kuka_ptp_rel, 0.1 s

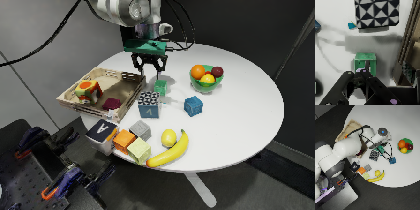R joints -1 32 -2 -108 2 139 -31, 628 -34 111, -2 2 -100, -45 89 3, 62. Camera 207 -415 478, 56 46 -69, 61 -79 -3

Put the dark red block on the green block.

PTP_REL {A1 0.42, A2 -1.81, A3 -0.01, A4 -2.83, A5 -0.05, A6 1.03, A7 0.86}
GRIP(63.2)
